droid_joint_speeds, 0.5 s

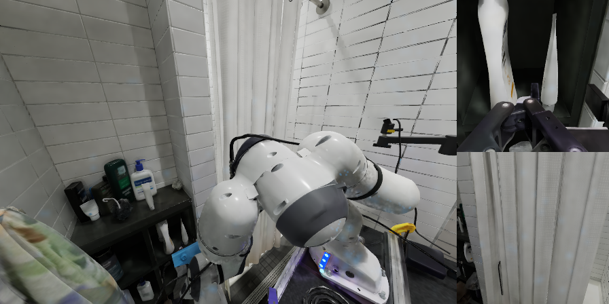R joints 79 59 -24 -115 -94 122 -8, 502 322 -52, 94 -26 -20, -26 -96 0, 55. Camera -9 530 575, 67 -67 -33, -71 -70 -4

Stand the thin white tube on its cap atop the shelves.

[-0.13, 0.13, -0.06, 0.17, -0.09, 0.10, -0.01, 0.48]
